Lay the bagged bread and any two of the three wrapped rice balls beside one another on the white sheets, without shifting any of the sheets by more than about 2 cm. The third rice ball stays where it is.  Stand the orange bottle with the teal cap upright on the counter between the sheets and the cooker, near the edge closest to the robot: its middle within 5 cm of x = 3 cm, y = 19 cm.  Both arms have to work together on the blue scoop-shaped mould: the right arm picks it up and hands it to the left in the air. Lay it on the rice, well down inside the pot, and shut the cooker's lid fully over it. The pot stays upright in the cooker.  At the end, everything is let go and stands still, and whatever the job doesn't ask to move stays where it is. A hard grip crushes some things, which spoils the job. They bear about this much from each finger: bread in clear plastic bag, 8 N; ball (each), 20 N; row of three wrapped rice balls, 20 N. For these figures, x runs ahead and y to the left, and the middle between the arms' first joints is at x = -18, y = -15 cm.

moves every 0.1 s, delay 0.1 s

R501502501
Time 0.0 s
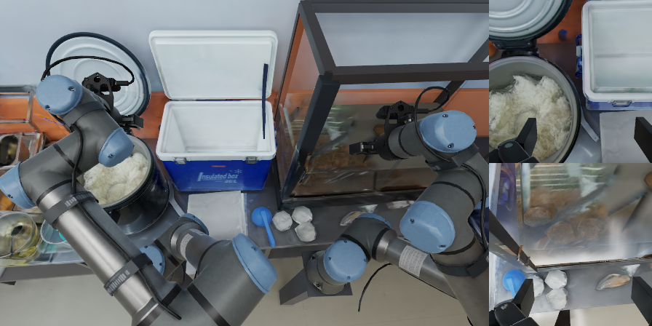C557 R592660362500588547600499501087 L408658381495587549600504504087

R503506504499500498500
R507513508498501496500
R512521512496501495500
R520528514495501494500
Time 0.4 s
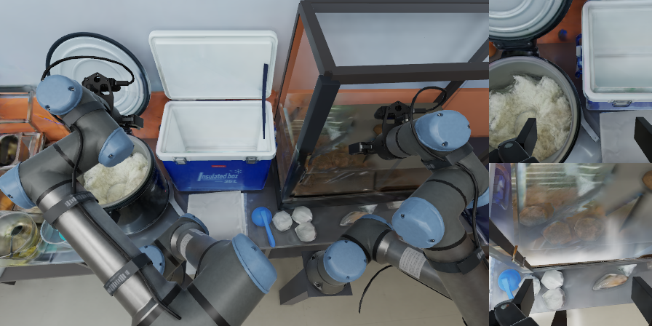C557 R594664365504589546600496500087 L408658381495587549600504504087

R528536515493501494500
R536542514492501493500
R545549511491501494500
R552553506491501494500
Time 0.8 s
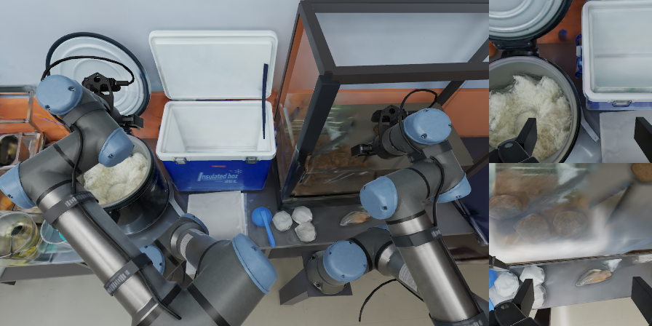C557 R606678370512592537599487500087 L408658381495587549600504504087

R559557498491501496500
R562559489491501497500
R563560479491501498500
R560558471492501499500
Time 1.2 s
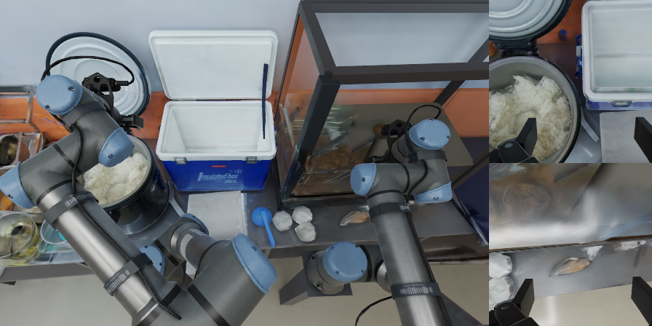C557 R626697369517594528598482500087 L408658381495587549600504504087

R555555464493500500500
R548550461494500501500
R539544461495500501500
R530536465497501501500
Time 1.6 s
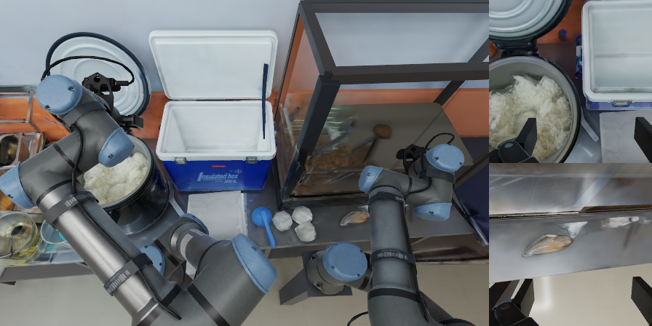C557 R648718355517597519598482501087 L408658381495587549600504504087

R520527472498500501500
R512516482
R505507492
R501502498
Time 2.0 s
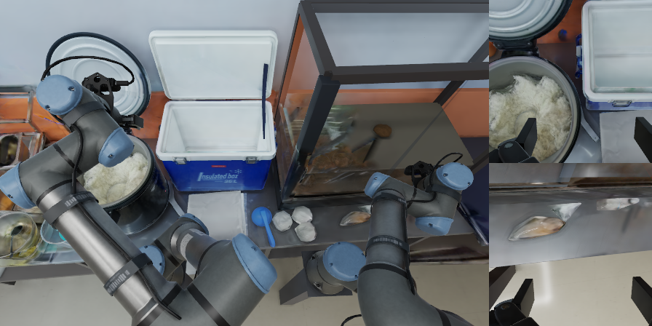C557 R653725348517597517598483502087 L408658381495587549600504504087

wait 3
R500502500
R500504502499497500500
R501508506498493500500
R501513509498489500500
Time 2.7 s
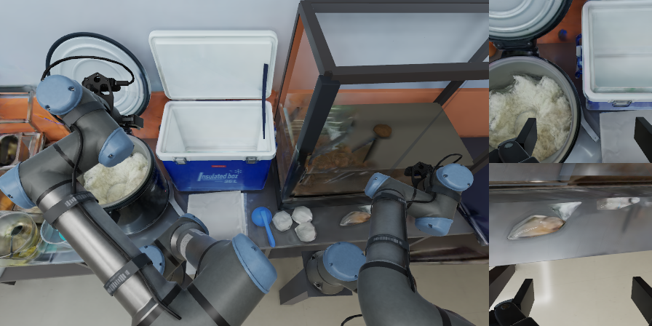C557 R654727349516597517598483505087 L408658381495587549600504504087

R502517512498486500500
R501521513498483500500
R501524514497480500500
R500528515497477500500
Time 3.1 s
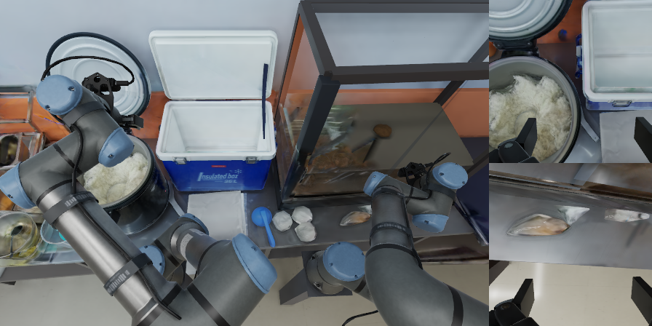C557 R654733353513598517596483523087 L408658381495587549600504504087

R500531516497475500500
R499534516497473500500
R498536515497471500500
R497538514498470500500
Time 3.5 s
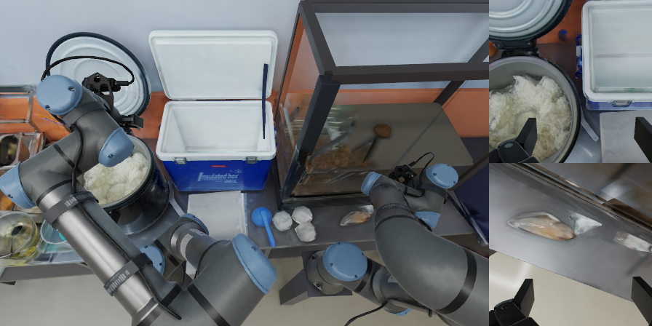C557 R654744359508598517584484553087 L408658381495587549600504504087

R496539512499470500500
R495540510499470500500
R493541508499469500500
R492541507499469500500
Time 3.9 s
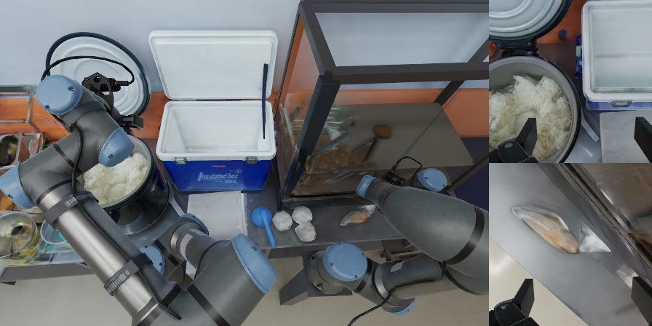C557 R652760363501599517553485583087 L408658381495587549600504504087

R491540506500470500500
R490538504501471500500
R489536502501472500500
R489533500501473500500
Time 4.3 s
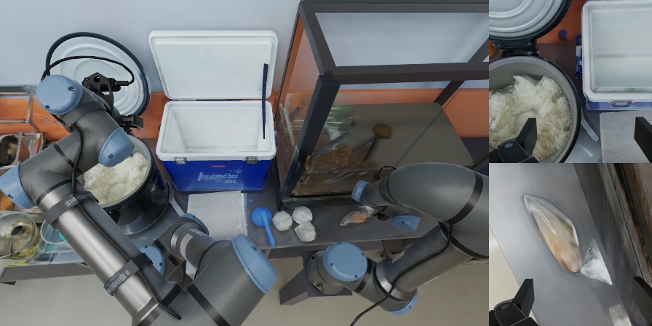C557 R648774365494598517518484597087 L408658381495587549600504504087

R490531499501476500500
R490528498502478500500
R491524498502481500500
R492520497502483500500
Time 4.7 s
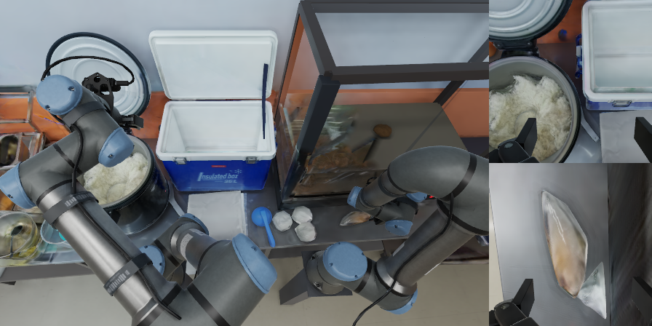C557 R645784364490598516493483598087 L408658381495587549600504504087

R493516498501487501500
R494512498501490501500
R497507499501494500500
R499503500
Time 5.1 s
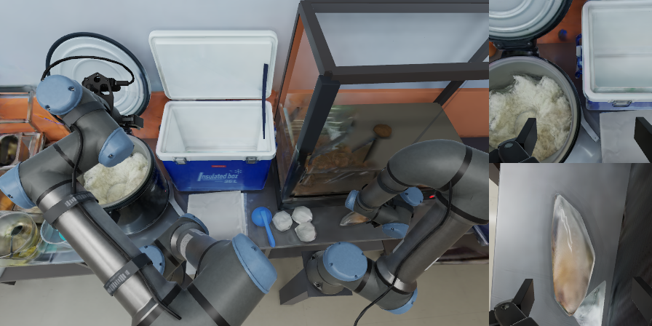C557 R642790364487598516476481595087 L408658381495587549600504504087

hold
hold
hold
hold
R500506500498500500482
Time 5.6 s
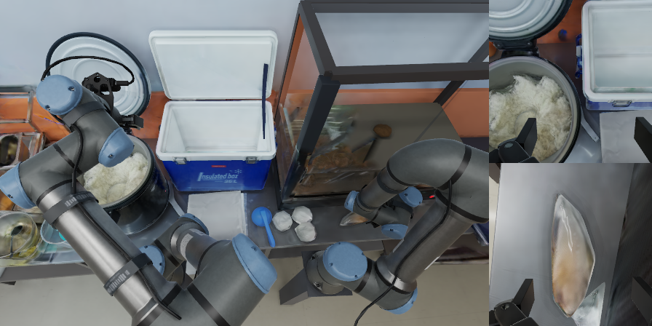C557 R642790364487598517475481595087 L408658381495587549600504504087

R500512501497501500482
R499516502496501499483
R499516503496500499500
R499516503496500499500
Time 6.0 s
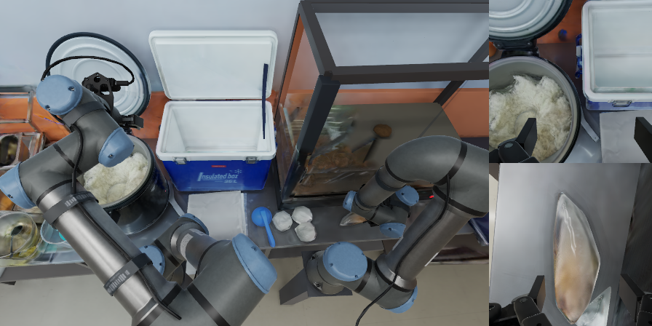C557 R642794364488598513476484596069 L408658381495587549600504504087

R500513502496500499500
R499513502
R499514502
R499517502
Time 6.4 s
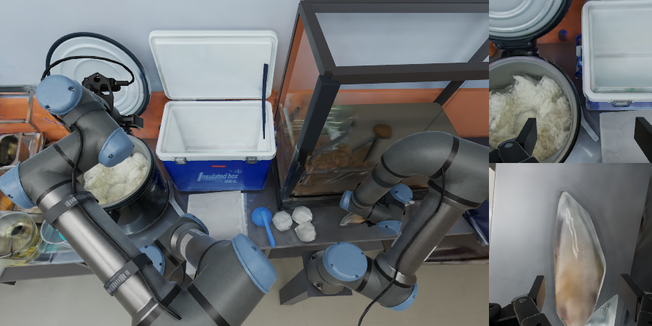C557 R641799364489599509476489596070 L408658381495587549600504504087

R499516502
R499516503
R499513502499500500500
R499511502
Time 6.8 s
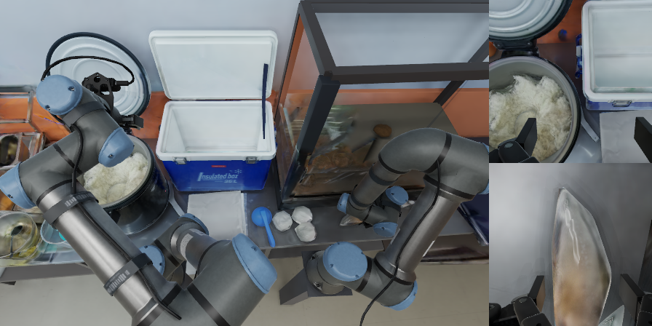C557 R641805365489599509476489596070 L408658381495587549600504504087

R499510502
R499508502
R500506501
R500502501
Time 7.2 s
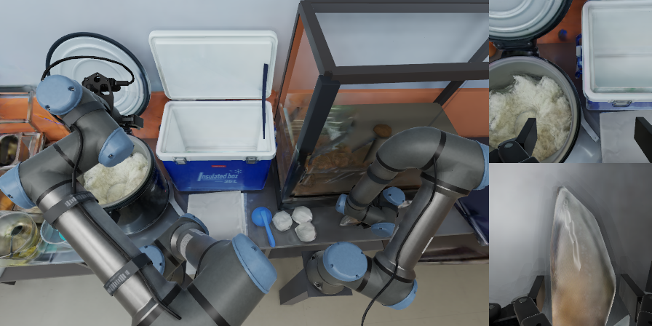C557 R640808365489599508476490596070 L408658381495587549600504504087

hold
R501500500500500500489
R501500499500500500489
R502500493499501500489
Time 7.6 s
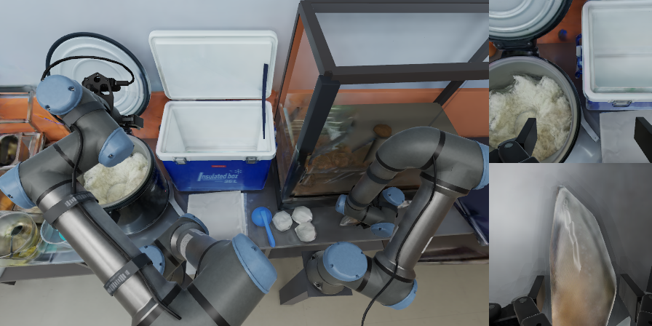C557 R640809365489599508476490596064 L408658381495587549600504504087

R502500488498501501500
R503500485
R503499486499501502500
R503499485
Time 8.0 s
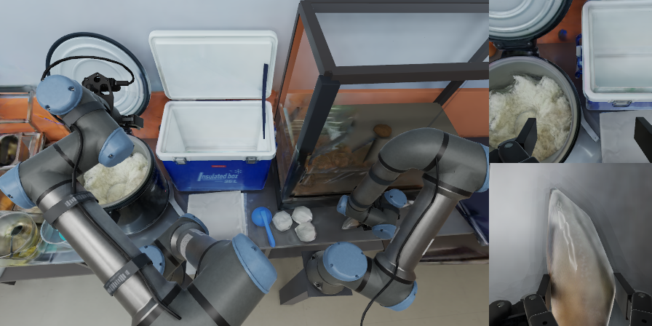C557 R641809361488599506477491597059 L408658381495587549600504504087

R503499486
R502499486500501501500
R503499486
R503499486500501502500
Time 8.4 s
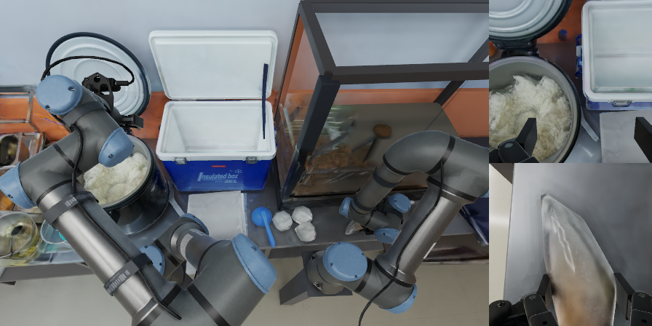C557 R643809355487599506479491597059 L408658381495587549600504504087

R503500486500501502500
R502500486
R503499486500501501500
R502499487500501502500
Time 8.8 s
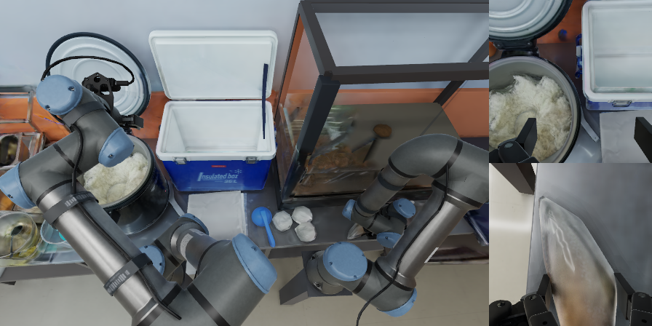C557 R644809351485599506480491597059 L408658381495587549600504504087

R502499488
R502500489
R502500490500501501500
R501500494
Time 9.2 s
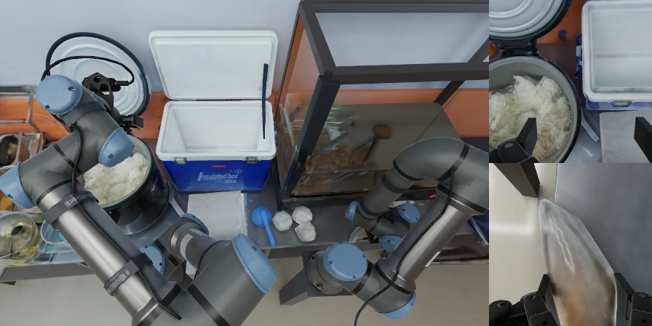C557 R645809346483598506481491598059 L408658381495587549600504504087

R500500494
R501499494
R501499493
R501499494500501501500
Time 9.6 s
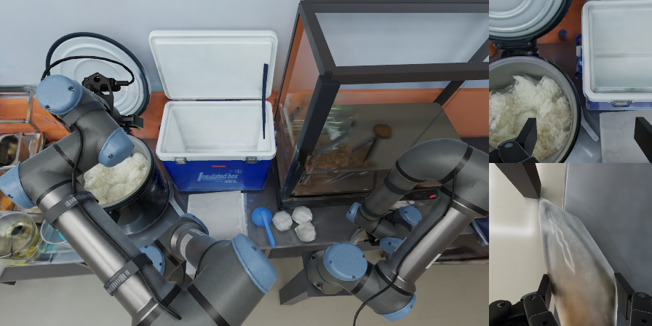C557 R645809344482598506481491598059 L408658381495587549600504504087

R501499495
R502499495
R502499496
R501500496
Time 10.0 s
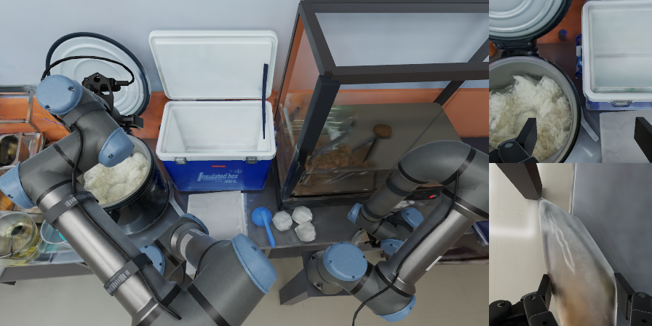C557 R646809342482598506482491598059 L408658381495587549600504504087

R500499499503495501500
R500498500506490501500
R500499501506491502500
R500501501504495501500
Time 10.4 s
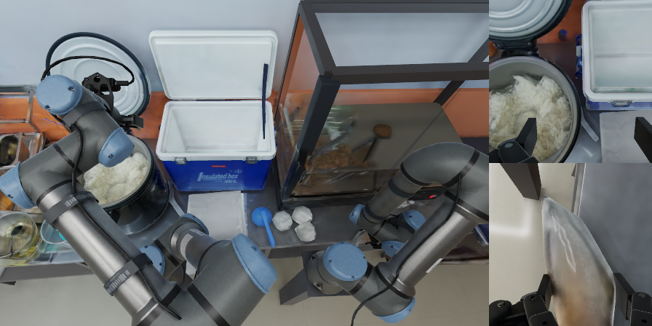C557 R646808341480597509474486595059 L408658381495587549600504504087

R500503501503498501500
R500503500503497501500
R500503500504498501500
R500502501503498501500
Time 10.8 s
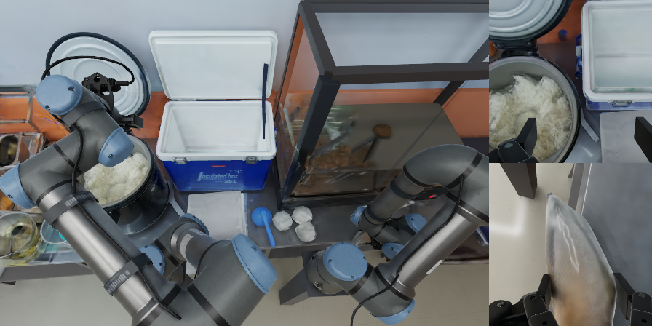C557 R646809341478597512472482594059 L408658381495587549600504504087

R500502501503498501500
R500502500503498501500
R501503500503498501500
R501503501503498501500
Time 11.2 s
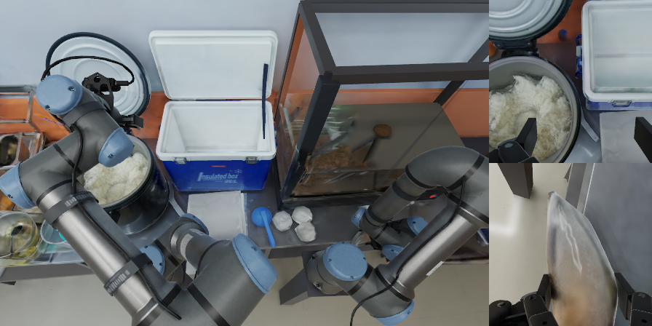C557 R646810342477596515469478593059 L408658381495587549600504504087

R500503501503497501500
R500503501503498501500
hold
hold
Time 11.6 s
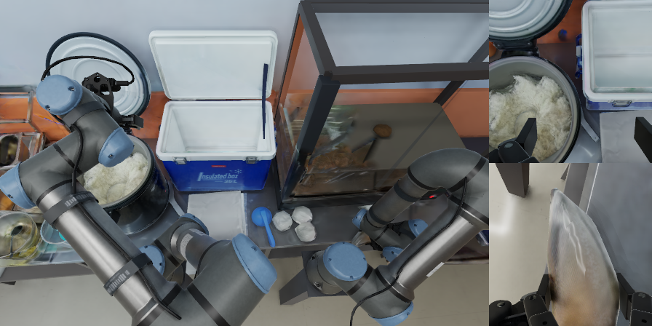C557 R646811342475595518467475591059 L408658381495587549600504504087

hold
hold
R500500500500500500495
R500500500500500500495
R500500500500500500495
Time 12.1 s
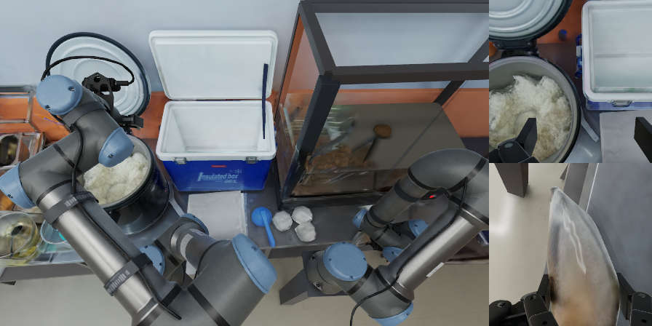C557 R646811342475595518467474591054 L408658381495587549600504504087

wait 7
R500497499
R501495499
R503488498
R504483497
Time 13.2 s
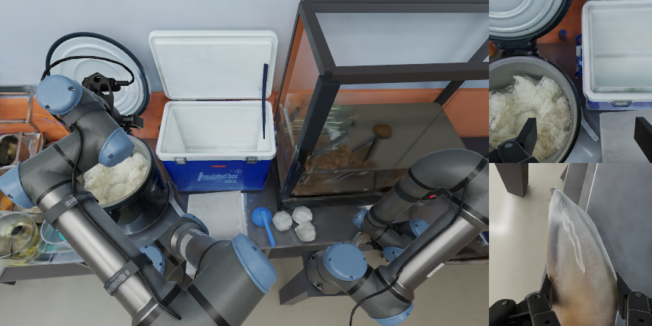C557 R646810342475595518467474591054 L408658381495587549600504504087

R497464501498500499500
R489450506495500498500
R483439511493500497500
R483440511492500497500
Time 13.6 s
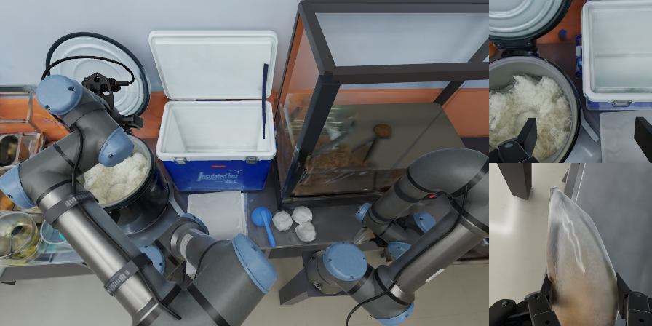C557 R644796343476596514467478592054 L408658381495587549600504504087

R478441510493500498500
R474443510494500498500
R465448508496501499500
R460452506497501498500
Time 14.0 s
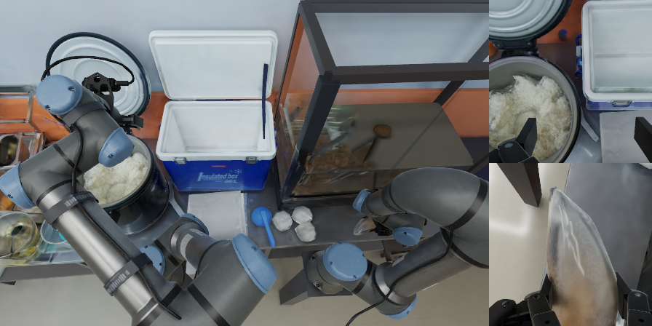C557 R636775346479598506467487593054 L408658381495587549600504504087

R453458503498502499500
R451462503
R448465502499502500500
R447466501
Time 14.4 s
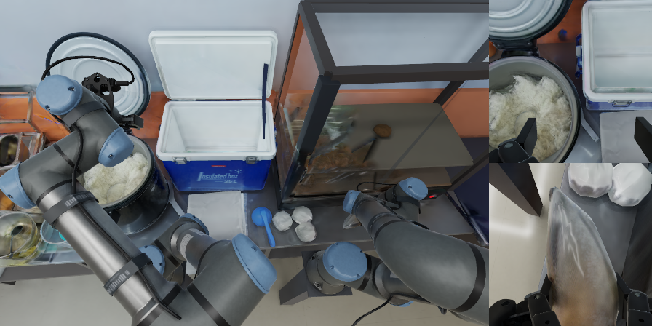C557 R616758347480598504468490594054 L408658381495587549600504504087

R446467501499502500500
R446467501499502500500
R446467501499503500500
R446467501
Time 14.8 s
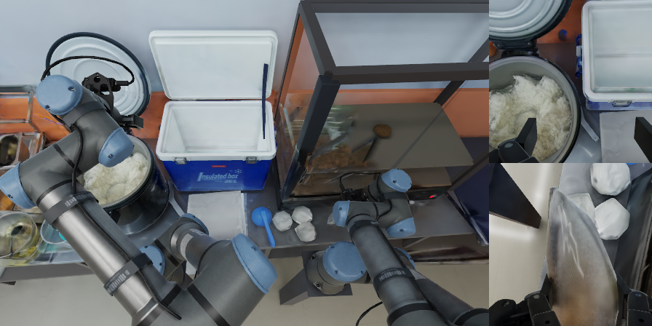C557 R599747347480598503471491595054 L408658381495587549600504504087

R446467502500502500500
R446466502500502500500
R447466502500503500500
R447466502
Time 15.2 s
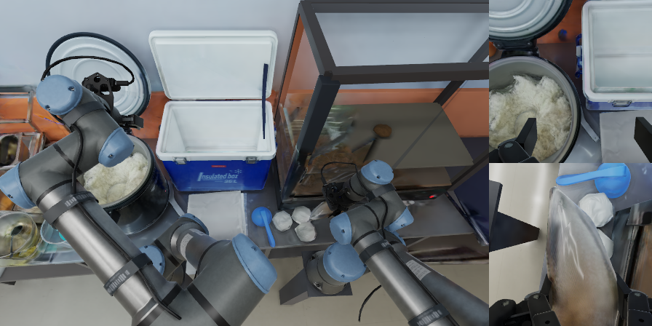C557 R579735347481598503474491596054 L408658381495587549600504504087

R447467502499502499500
R446466501499502499500
R446467501
R447467501500502500500
